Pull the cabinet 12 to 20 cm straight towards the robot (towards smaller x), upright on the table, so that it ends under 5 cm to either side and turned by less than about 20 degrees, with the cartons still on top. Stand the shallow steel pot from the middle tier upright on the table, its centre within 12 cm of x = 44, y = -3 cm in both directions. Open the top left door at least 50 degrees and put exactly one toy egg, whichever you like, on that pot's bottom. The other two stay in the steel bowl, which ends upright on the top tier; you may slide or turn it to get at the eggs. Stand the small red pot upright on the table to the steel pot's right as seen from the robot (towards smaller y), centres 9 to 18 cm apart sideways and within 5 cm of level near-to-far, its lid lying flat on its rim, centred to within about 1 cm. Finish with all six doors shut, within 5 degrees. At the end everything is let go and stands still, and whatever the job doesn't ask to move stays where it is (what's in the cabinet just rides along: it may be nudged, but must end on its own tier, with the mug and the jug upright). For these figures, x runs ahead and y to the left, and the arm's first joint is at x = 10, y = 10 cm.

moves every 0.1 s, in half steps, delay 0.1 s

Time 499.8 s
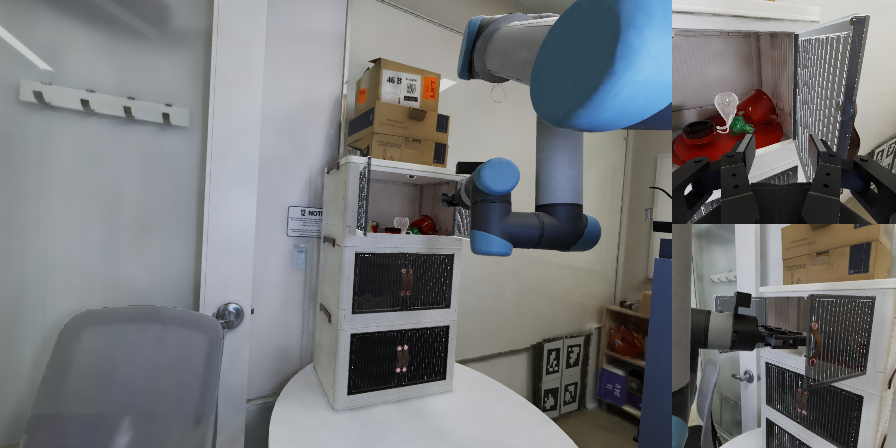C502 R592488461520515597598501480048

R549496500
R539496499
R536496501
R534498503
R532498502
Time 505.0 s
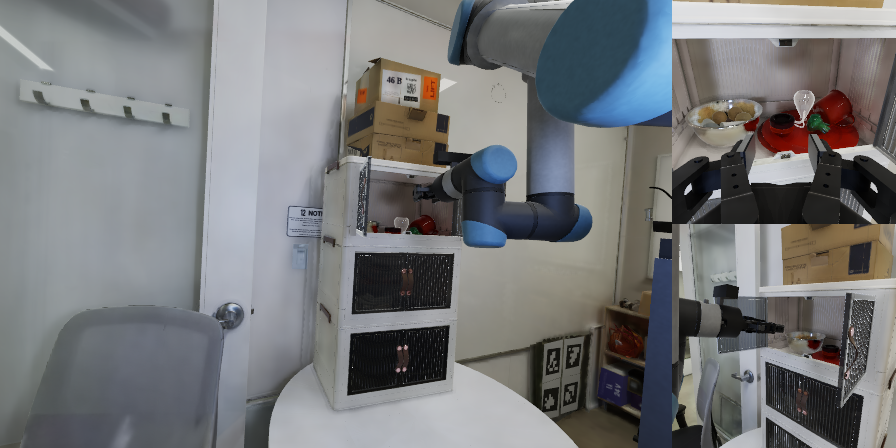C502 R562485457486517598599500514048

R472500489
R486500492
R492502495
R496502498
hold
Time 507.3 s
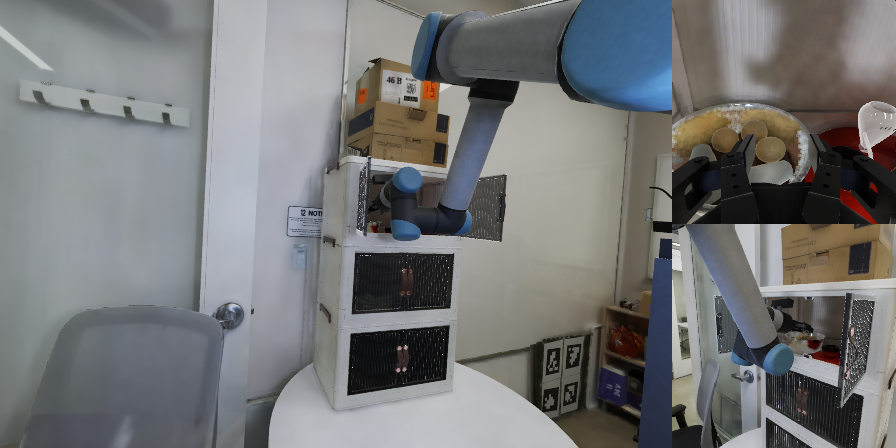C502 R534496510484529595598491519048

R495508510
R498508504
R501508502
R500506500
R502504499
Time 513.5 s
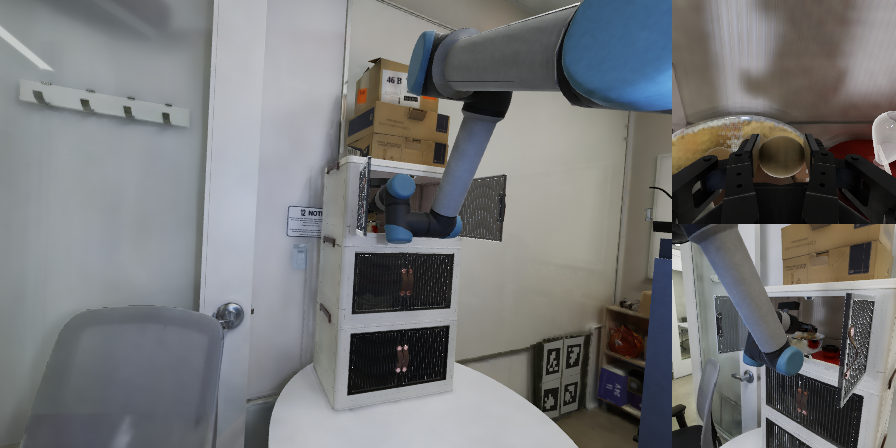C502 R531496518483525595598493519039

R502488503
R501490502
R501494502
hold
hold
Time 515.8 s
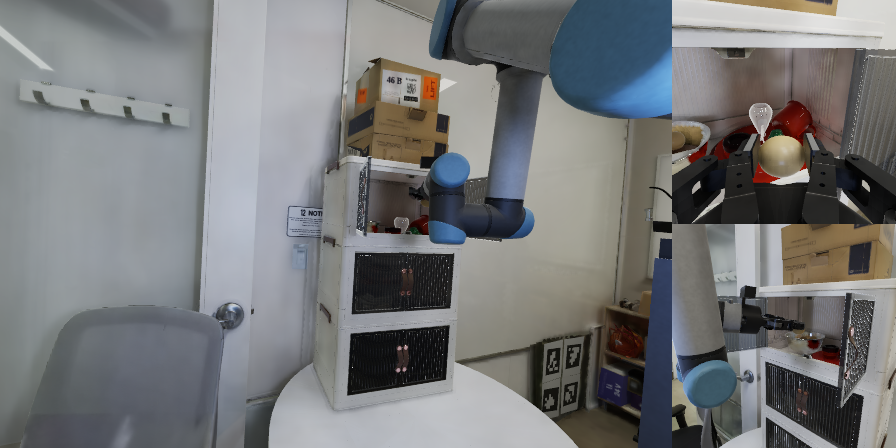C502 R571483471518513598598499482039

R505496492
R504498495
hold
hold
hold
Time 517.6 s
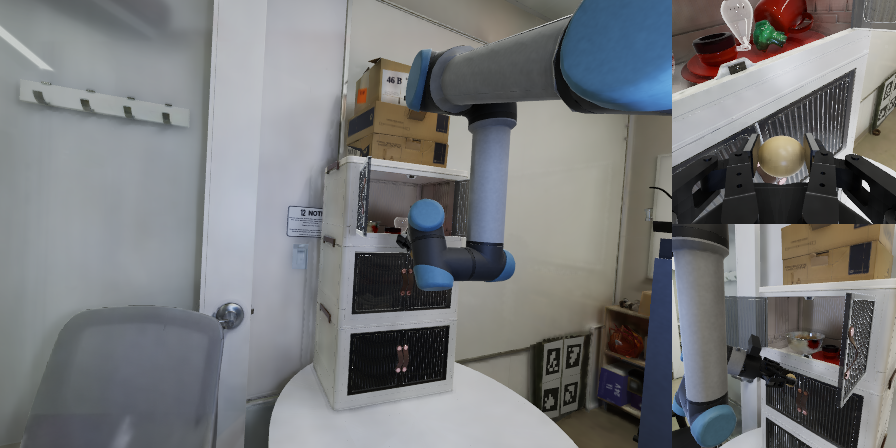C502 R565530471524540589594515468039

R468780421465526519490
R477716432473520514490
R479770396466528514490
R485710413473522509490
R490760375469530510490
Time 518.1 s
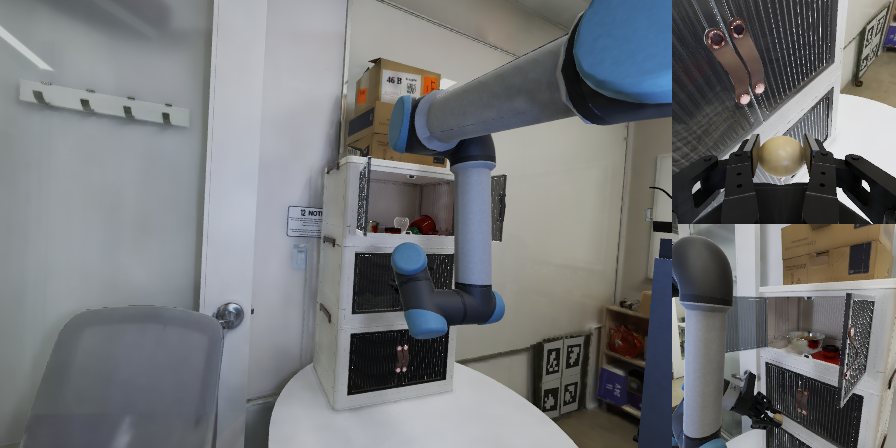C502 R561567461530556577587517454039

R494700398475522506490
R502742361473528502490
R504684387479522501490
R513716352478528499490
R525732326476530496490
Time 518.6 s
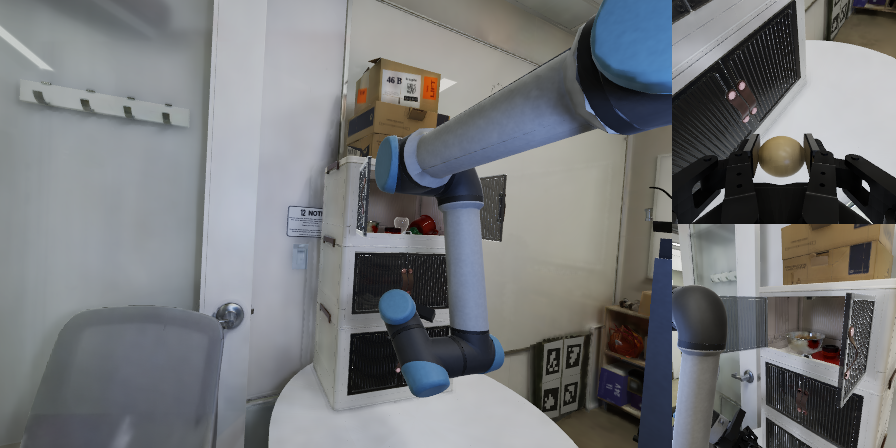C502 R560600445538566565579513441039

R521688354481524495490
R531690339481524493490
R536672340485524490490
R539654348488522491490
R534624374490516492490
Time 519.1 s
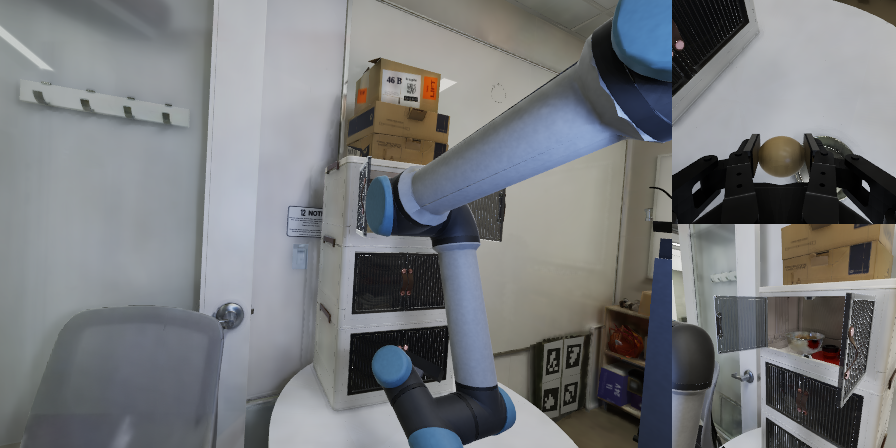C502 R564628422547571552571505430039

R526584412492510495490
R515552444495506496490
R508530467
R505518481
R503510486
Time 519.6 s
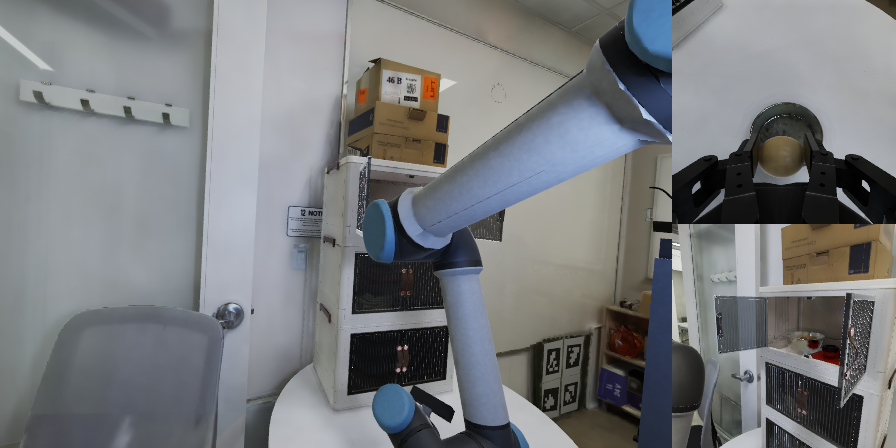C502 R568640410552571547567501425039

R503508489
R502506492
R500504493
hold
hold
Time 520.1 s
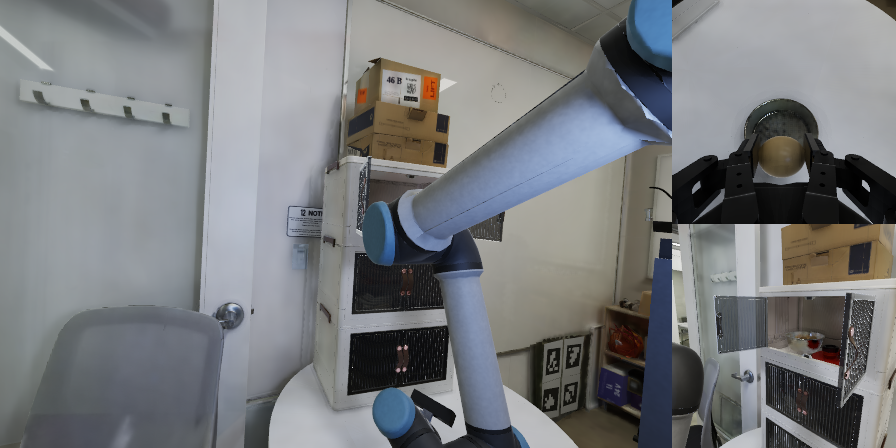C502 R568641409553571547566500425039

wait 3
R505504509
R511510514
R519516519
R523520523
R526522524
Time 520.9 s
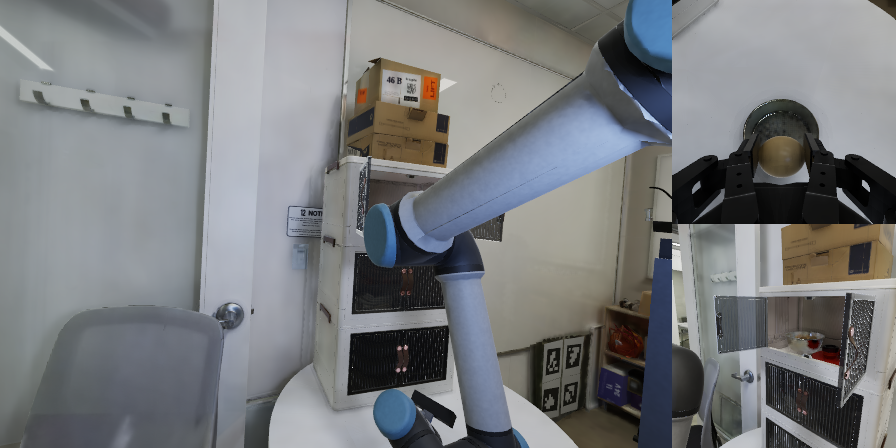C502 R569642410553571547567500425039

R527524526
R527524526
R527524526
R525526525
R523526523
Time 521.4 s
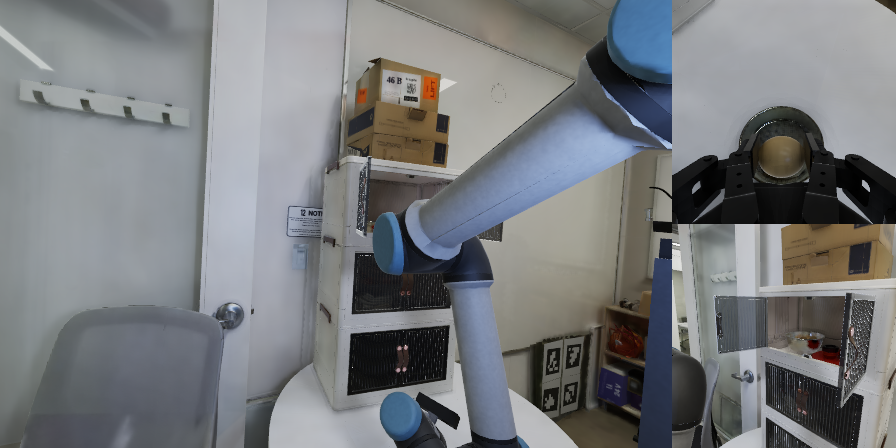C502 R573646413553571547566500425039

R521528520
R518530517
R516528514
R512526512
R510520508
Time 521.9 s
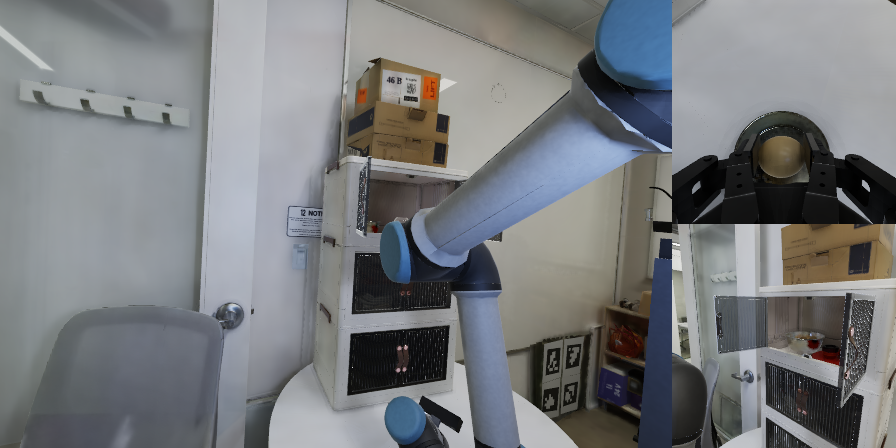C502 R576650416553571547566500425039

R508516505
R505512504
R504508502
R504506502498500501514
R501504502498500501513
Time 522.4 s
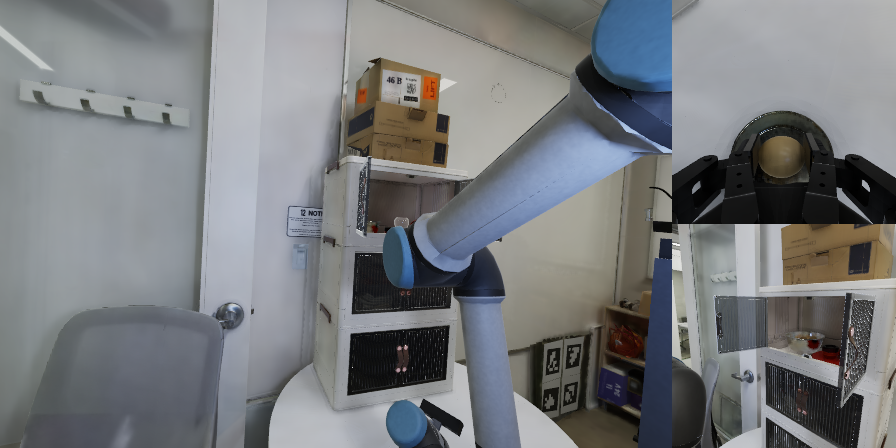C502 R576652417553571547566500425039

R501502502500500500513
R501502502500500500513
R501500502500500500512
hold
hold
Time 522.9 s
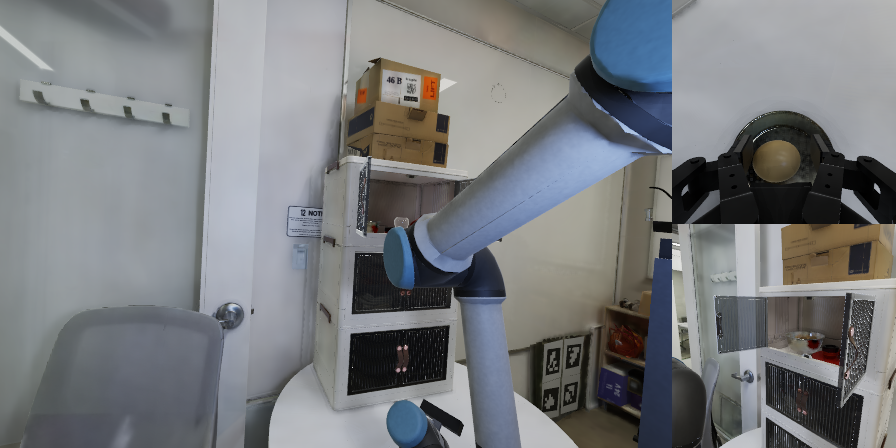C502 R577652417552571546567500425052

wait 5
R497490499
R496478498
R493468497500500500523
R491460496501500502523
R487456494503500501523
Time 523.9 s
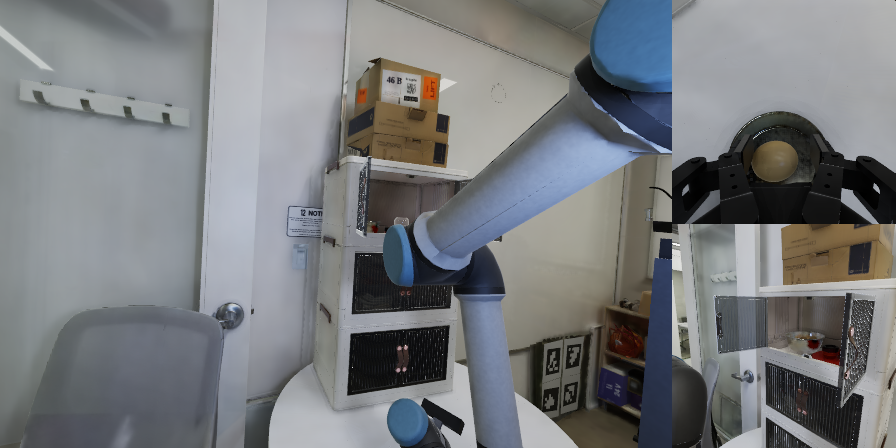C502 R577651416553572546566499425051

R484456493503500501523
R480456491503500501512
R480458491
R478458490
R478458490
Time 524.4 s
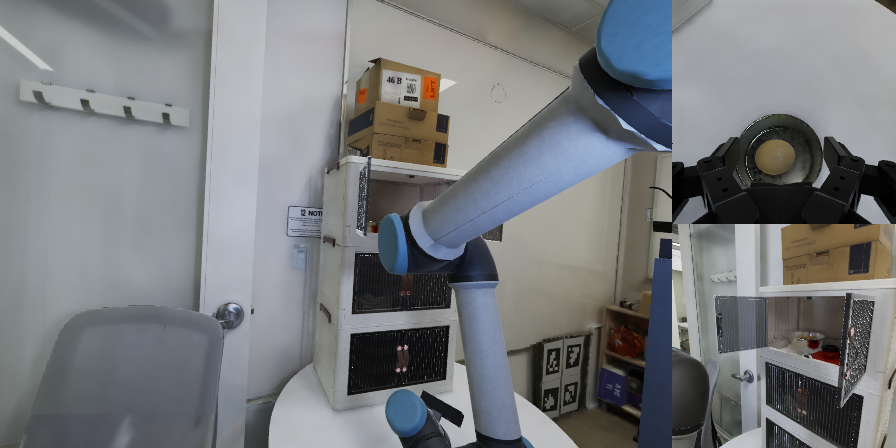C502 R575645414552572546566500425074

R481466493
R486476497
R491484501
R495490503
R496492505
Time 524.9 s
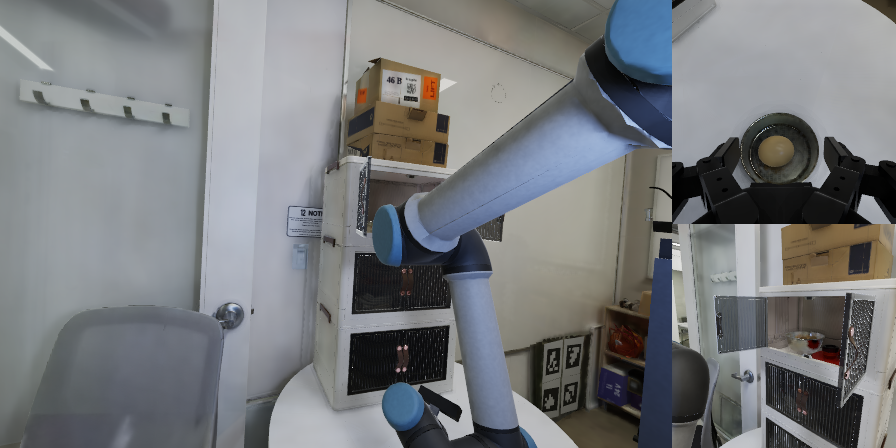C502 R573641413552572546566500425074

R496494505
R496496505
R498496504
hold
hold
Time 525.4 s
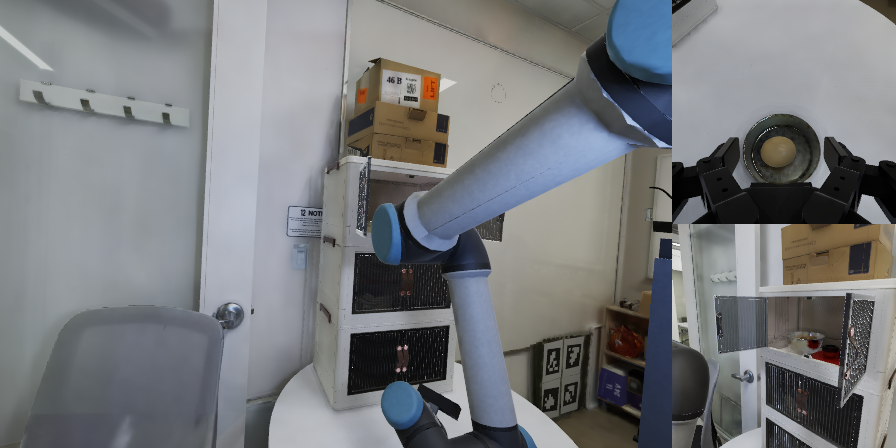C502 R572640413552571547566500425074

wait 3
R499492505498498501500
R491466527500494504500
R481422558502486511500
R471364595508474516500
R466300628512462521500
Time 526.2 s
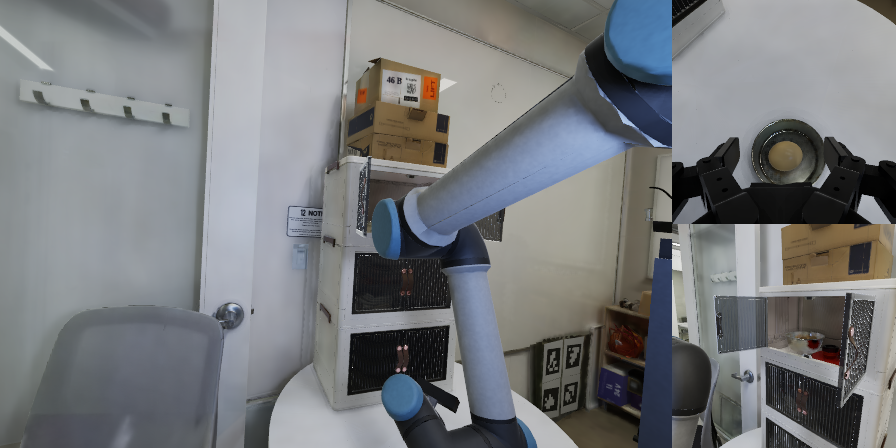C502 R571636416550572548568502427074

R472326608513468518500
R475274621519458516500
R478220626529450513500
R485266598524458509500
R489206601534450503500
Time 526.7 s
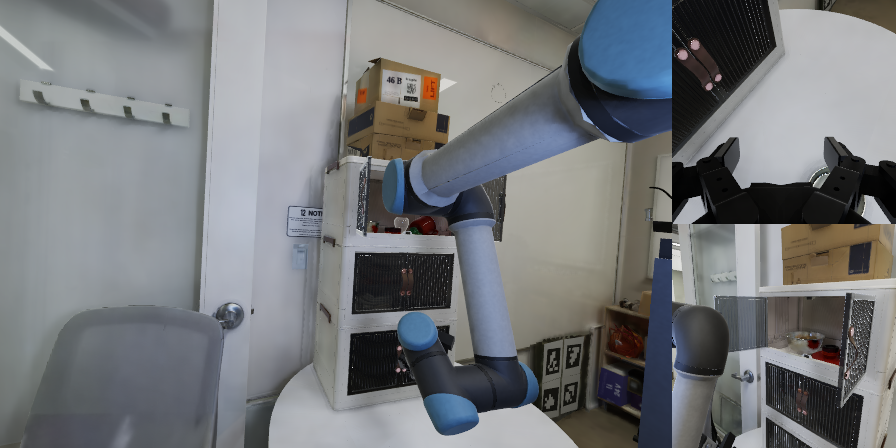C502 R566605434532571562581514442074

R495278569526462501500
R497216565536454494500
R501282544529464494500
R503216536541456487500
R505282523532466487500
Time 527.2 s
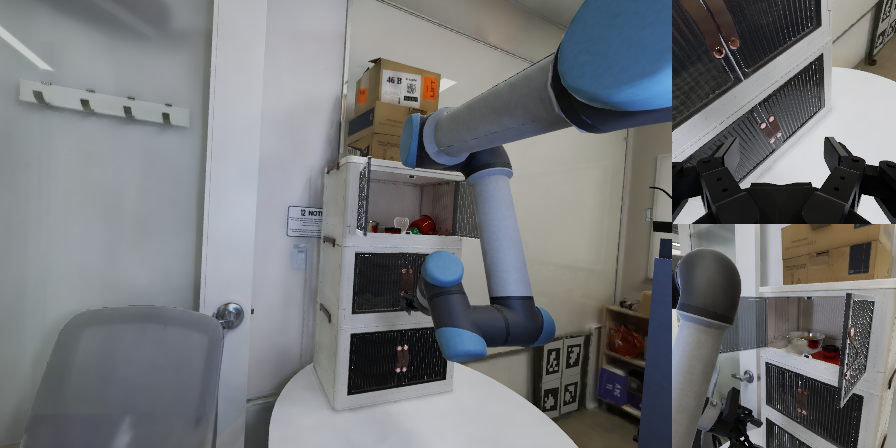C502 R565567446516560578591522465074

R505222509541458480500
R505288501532468483500
R505242485541464475500
R505218466547462469500
R504272467540470473500
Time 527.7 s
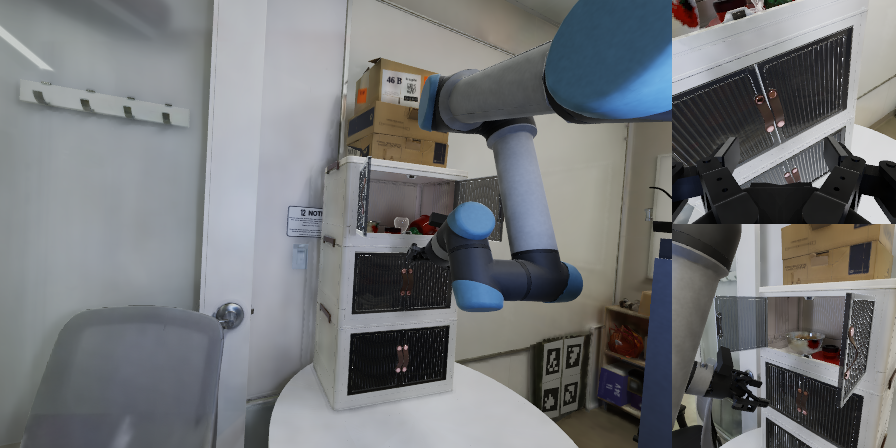C502 R566530447504543590598518487074

R502270454542472470500
R500298451539476472500
R498336454532480476500
R498386466522486482500
R499430479512492488500
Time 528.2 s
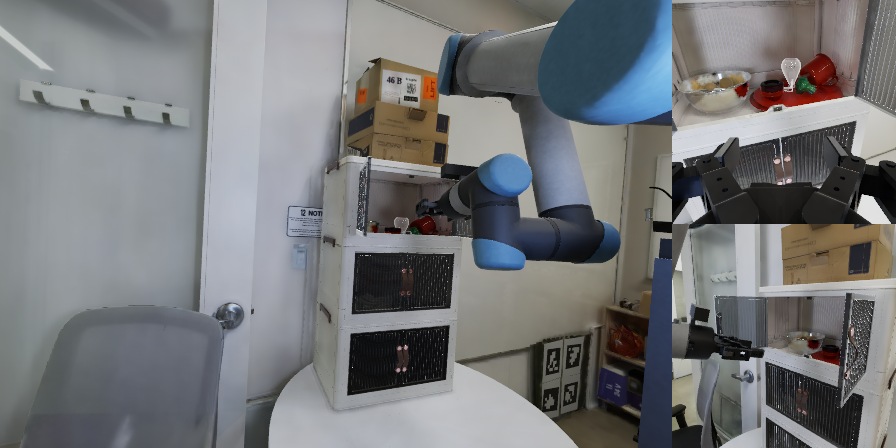C502 R566497441495523597600504504074

R500464488506496494500
R501484495
R501492497
hold
hold
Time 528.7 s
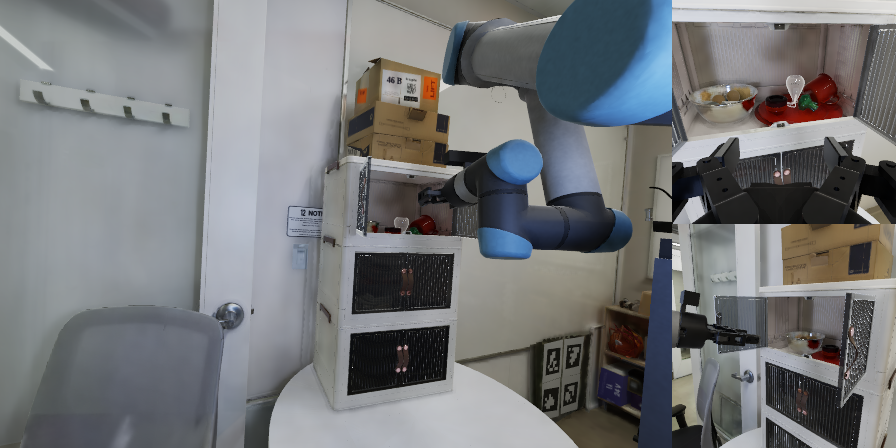C502 R566490439493519598600500507074

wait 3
R500506507
R499514522497498499500
R498528546495496499500
R494544574492494498500
R490558607489494497500
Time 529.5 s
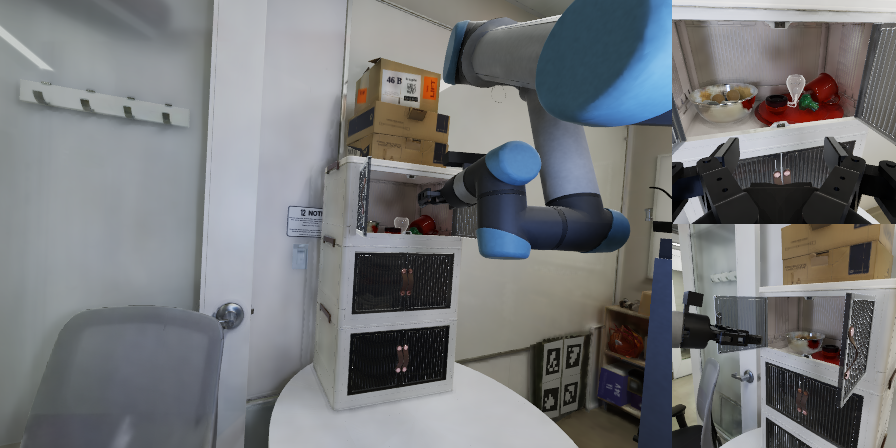C502 R566491441492520598600500508074

R486568635486492497500
R486574661484490496500
R481574680479488496500
R479568693478486495500
R477558701476486496500
